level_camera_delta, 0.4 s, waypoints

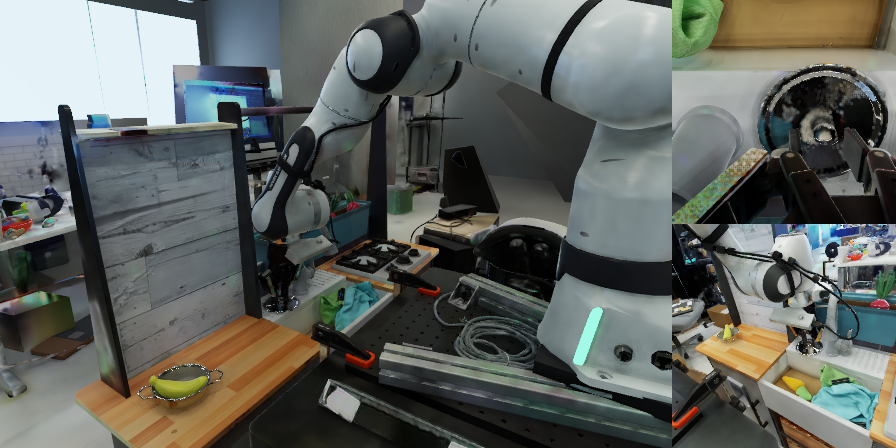R -148 488 956, -8 99 6, -56 0 -83, 33. Camera 509, 0 29 96, 100 0 0

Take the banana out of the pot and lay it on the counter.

R559441455500500500501
